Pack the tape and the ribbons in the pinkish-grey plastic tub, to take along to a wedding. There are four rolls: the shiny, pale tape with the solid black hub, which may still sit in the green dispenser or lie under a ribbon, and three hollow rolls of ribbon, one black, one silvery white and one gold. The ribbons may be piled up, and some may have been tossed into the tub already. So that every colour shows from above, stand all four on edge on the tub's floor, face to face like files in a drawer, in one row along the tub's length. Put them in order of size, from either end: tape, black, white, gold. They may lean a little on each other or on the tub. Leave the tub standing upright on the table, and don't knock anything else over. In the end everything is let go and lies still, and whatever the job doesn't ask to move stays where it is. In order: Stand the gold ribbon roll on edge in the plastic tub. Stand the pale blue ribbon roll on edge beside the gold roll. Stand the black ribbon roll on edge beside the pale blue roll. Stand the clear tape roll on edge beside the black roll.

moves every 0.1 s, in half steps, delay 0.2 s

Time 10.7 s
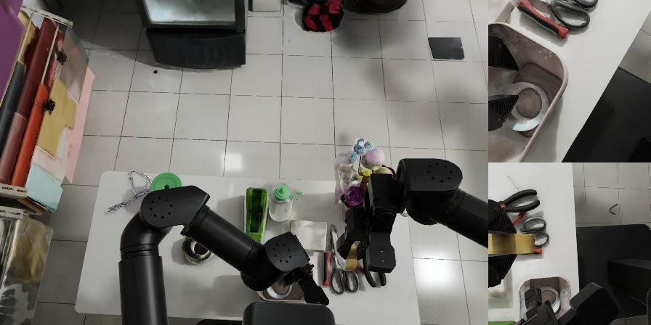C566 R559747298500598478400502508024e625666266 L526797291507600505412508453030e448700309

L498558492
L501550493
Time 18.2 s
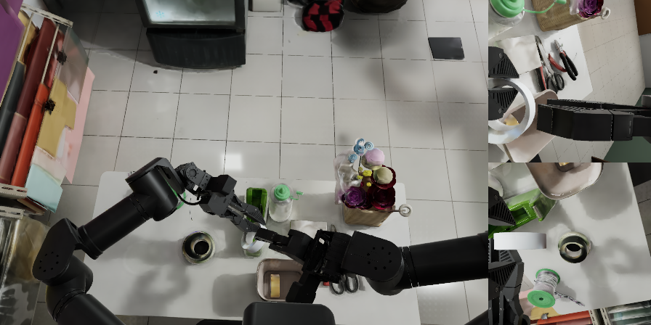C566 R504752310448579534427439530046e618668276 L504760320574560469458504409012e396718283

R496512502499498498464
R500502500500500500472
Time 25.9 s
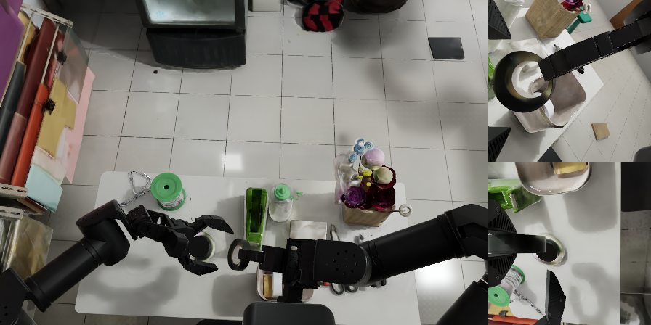C566 R495758300449583524415448499024e608664283 L479767306576565491455541421104e378708254

R594508477485484467490 L442594527509504567500
R588504480472500449490 L441596525509504567500
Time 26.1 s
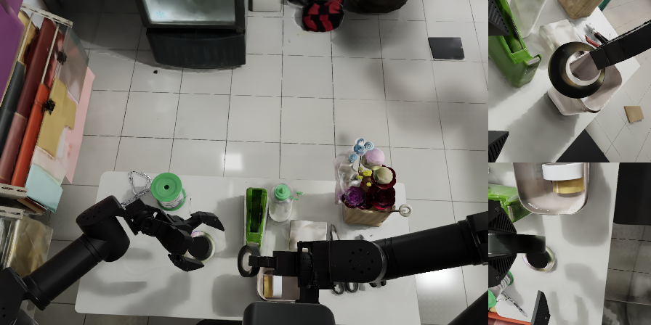C566 R504760295451585517413452488024e613664278 L472777310557582494446532422108e378708256

R564494485471506447490 L448588522508506561500
R551492490472510449490 L453582517506504555500
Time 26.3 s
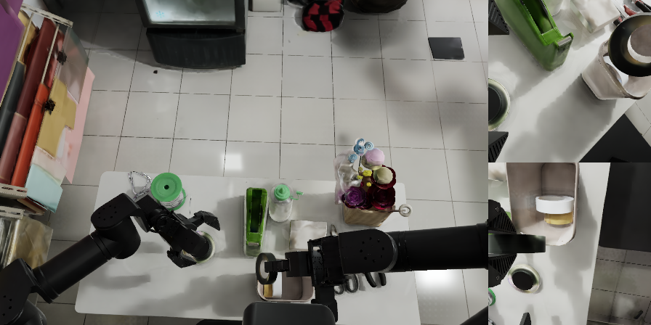C566 R515761292468595506405468493024e613660276 L465788314534594497438520424108e381710262

R537494490477510460490 L463564512504502543500
R528496493482508469490 L475548504502502530500
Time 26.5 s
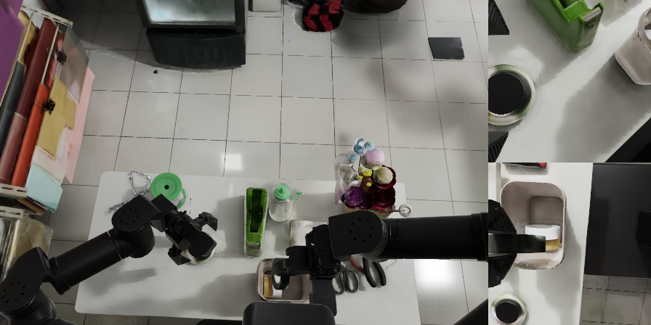C566 R521761290487599496401486499024e606656279 L459796317514599500434509425108e384713268

R514498497492504484490 L485526501499500516500
L494512496
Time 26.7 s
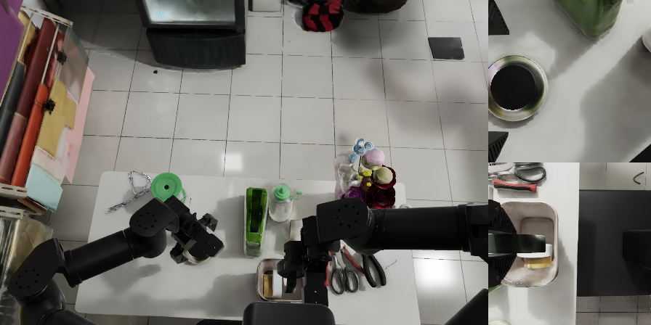C566 R524760289498599489400498503024e601654281 L457801317503600501433503426108e386714272

Re505508504 L495504498
Re505508504 L496502497
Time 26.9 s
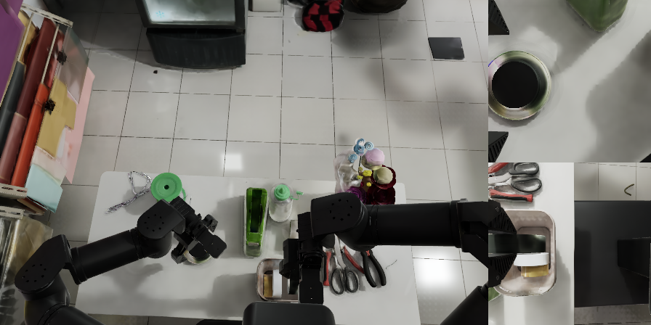C566 R525761289500599489400500503024e600654281 L456802317501600501433501426108e387715273

L498502496
L498502496
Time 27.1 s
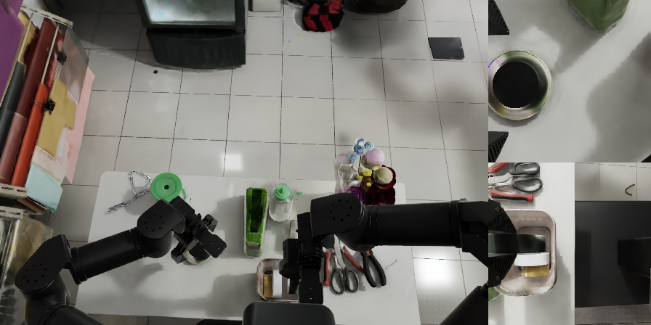C566 R524761289500599489400500503024e600654282 L456802317501600501433501426108e387715273

hold
hold
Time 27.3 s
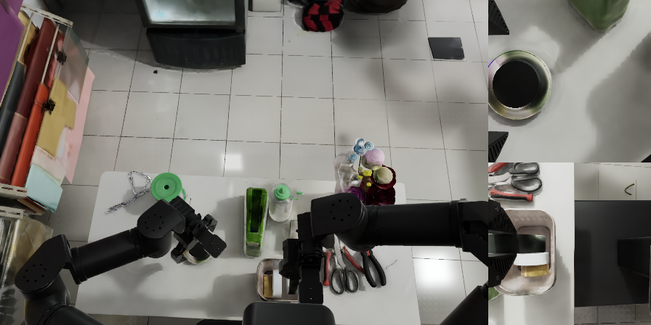C566 R524760289500599489400500503024e600654282 L456802317500600500433501426108e387715273

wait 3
R500528500 L498522501
R500556500 L498544501
R503582496 L497554499
R503592496 L497554499
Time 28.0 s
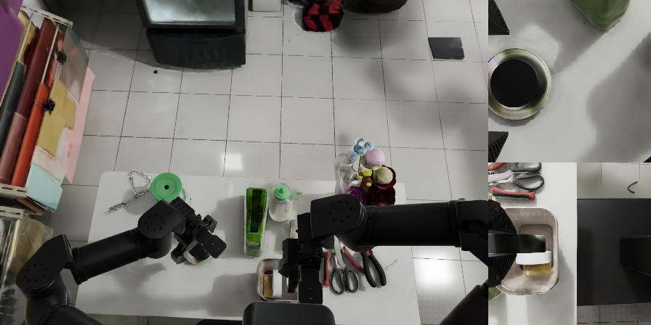C566 R524765290499600490400499503024e599656284 L456806317500600500433501426108e388716273

R502588495 L497550499
R499580494e479552538 L499546498
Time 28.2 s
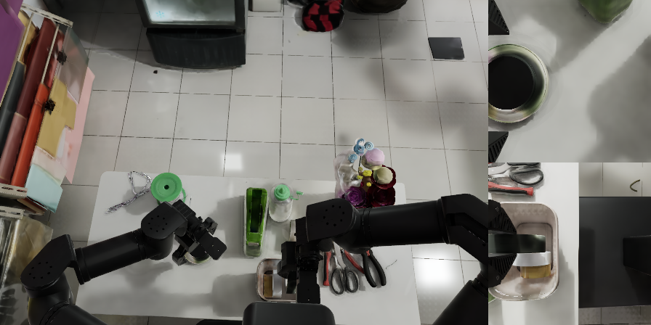C566 R524774290499600490400499503024e597660287 L455811317501600500433501426108e389718274

R499570494e483550533 L500526500500502500468
R496562493 L500510500500502500468
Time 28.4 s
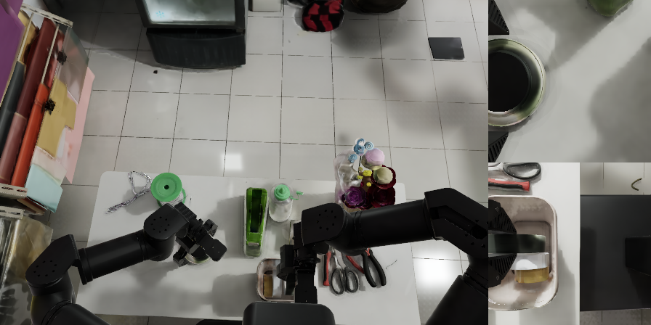C566 R524782290499600490400500503024e595664291 L455816317500600500433500426108e389719274

R498554496 L500500504502500499472
R501548497 L502500504502500499484
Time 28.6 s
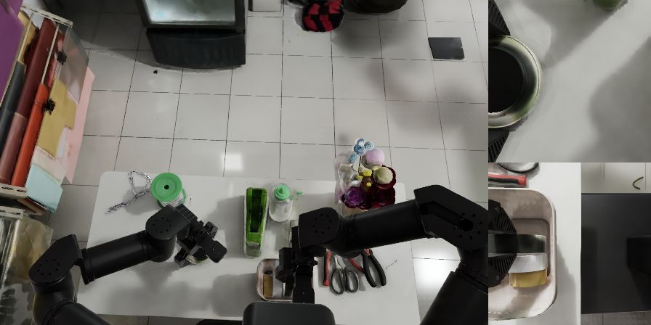C566 R523788290499599490400499503024e593668294 L455817317500600500433500426093e390720275

R504528498 L502472504502500499484
R504512498 L501444502502500499484
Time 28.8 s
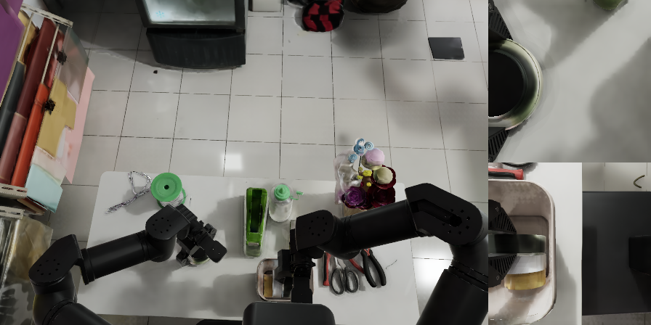C566 R523793290499599489400499503024e592671295 L455817317500600500433500426093e390720274

R505510493497500499514 L519414502498498483490
R507508492496500500505 L537402497494494467490
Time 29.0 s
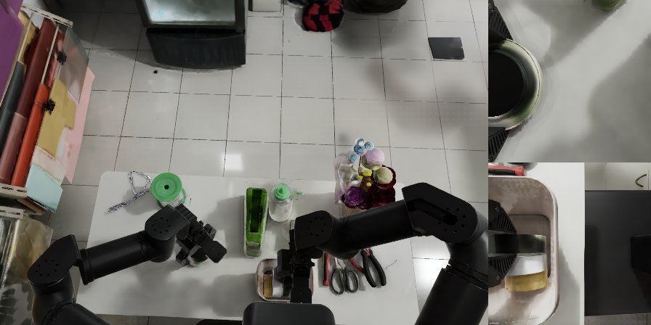C566 R523793291499600490400499503024e592671296 L455813316500600500433500426093e388718273

R506484495 L549396500493490452490
R505460497 L562398493490490440490
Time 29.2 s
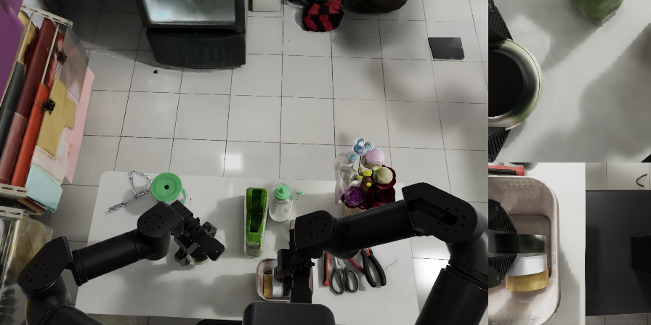C566 R523793291499599490400499503030e592671295 L459803315512599496435505424093e386715270

R500426509 L560400494489488438490
R497408515 L558404495487486439490
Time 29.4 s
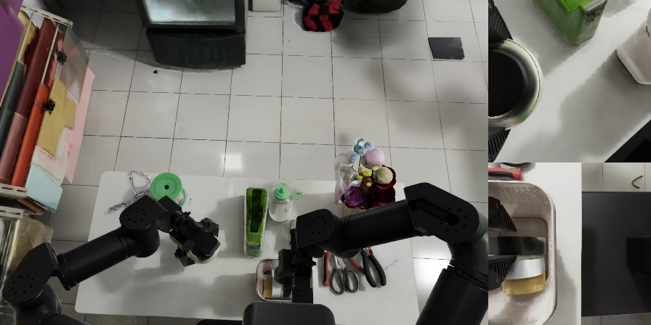C566 R524790289499599488400500503029e593670294 L466793313534594492439515422093e383712265

R483394520505502502500 L552416492487488444490
R472386519507504505500 L545428491488490450490
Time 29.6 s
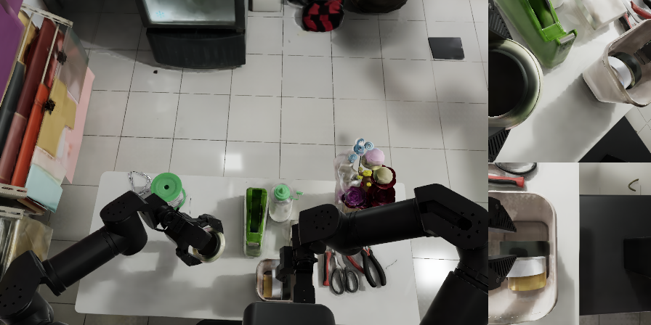C566 R524781290500599487400500503029e595665291 L473782312555583489448524418093e381711261

R432408526521514523500e530472467 L533446494492492462490
R401436535533524539500e528486475 L525458496494494471490
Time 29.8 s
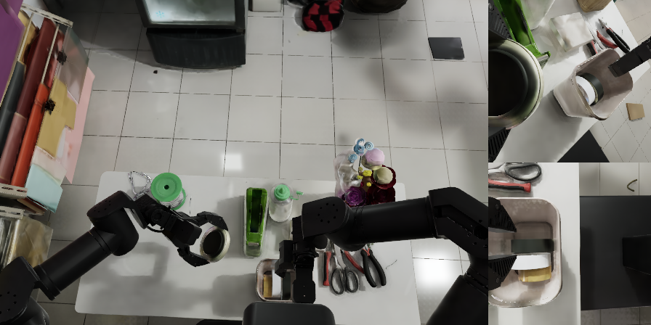C566 R522770292498599489400499505029e598661288 L478774310570571488456529415093e380710259

R393452528535524547518 L513478498497496486490
R393456528536520549518 L502496499
